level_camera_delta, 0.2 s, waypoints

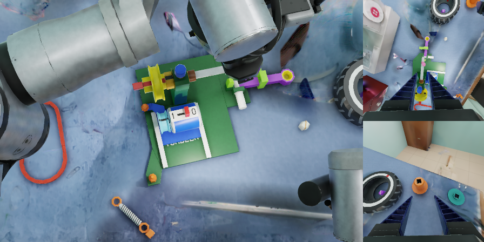R 440 785 131, 70 66 27, 37 -1 -93, 62. L 105 635 289, 25 95 20, 32 12 -94, 31. Camera 858, 2 96 27, 100 -3 0

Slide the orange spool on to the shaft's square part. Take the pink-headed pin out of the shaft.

R515496514507474485501 L505515504502510502501
